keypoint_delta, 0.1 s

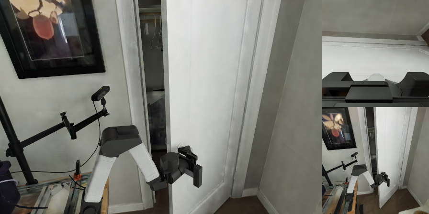R 105 546 690, 70 3 72, 1 100 -5, 51. Camera 667, -2 40 92, 100 5 0

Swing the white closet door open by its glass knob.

R526496472485539511482458518
